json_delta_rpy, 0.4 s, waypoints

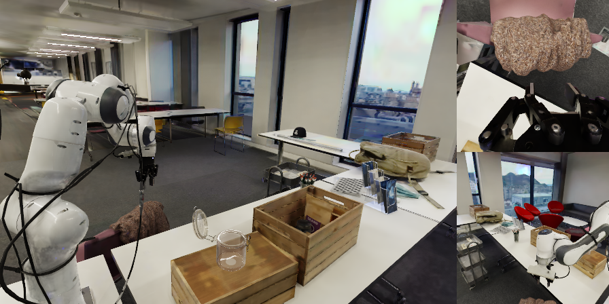R 413 456 202, -3 -1 -100, 87 50 -3, 54. Camera 22 -729 705, 57 78 -26, 81 -59 3

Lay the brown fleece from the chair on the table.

{"arm": {"position": {"x": 6.0, "y": 53.0, "z": -22.3}, "rotation": {"roll": 0.4, "pitch": -1.4, "yaw": -4.6}, "grip": 0.62}}
